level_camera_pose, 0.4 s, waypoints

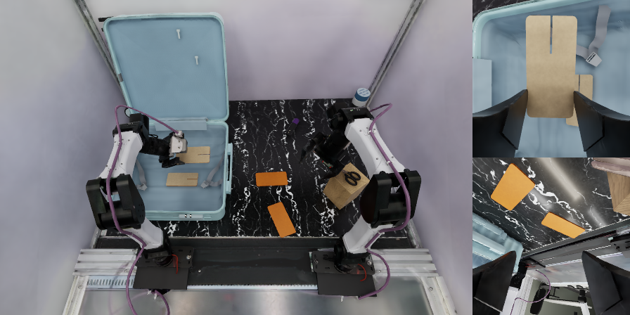R 236 780 461, -22 98 2, 71 18 -68, 87. L -226 780 533, 75 63 22, 0 33 -94, 62. Camera 958, -3 83 55, 100 4 0
R559695365478598502571518432087 L444695383575563522500533406062

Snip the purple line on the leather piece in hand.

R533710378493600504525506403087 L429712380572570502498505400021
